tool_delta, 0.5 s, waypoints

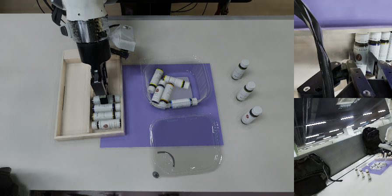R -123 530 264, 6 87 -50, 9 -50 -86, 22. Camera 553, -1 90 44, 100 1 0

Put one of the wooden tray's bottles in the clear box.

R499500501500499498478
